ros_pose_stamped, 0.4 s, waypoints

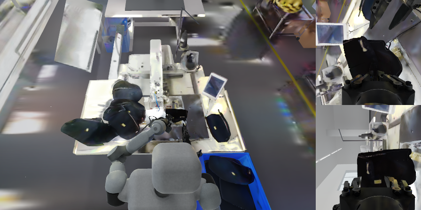R 442 -182 257, 99 11 -9, -9 -1 -100, 59. L 521 -106 260, 59 -44 -68, -55 40 -73, 10. Camera -83 27 1441, 52 -2 -86, -2 -100 1
right_pose: {position: {x: 0.4416, y: -0.1821, z: 0.2574}, orientation: {x: -0.552, y: 0.491, z: -0.450, w: 0.502}}
right_gripper: {position: 0.0585}
left_pose: {position: {x: 0.5207, y: -0.1064, z: 0.2596}, orientation: {x: -0.416, y: 0.817, z: -0.358, w: 0.179}}
left_gripper: {position: 0.0098}

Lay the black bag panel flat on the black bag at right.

right_pose: {position: {x: 0.5122, y: -0.1615, z: 0.2580}, orientation: {x: -0.550, y: 0.489, z: -0.452, w: 0.505}}
right_gripper: {position: 0.0576}
left_gripper: {position: 0.0000}
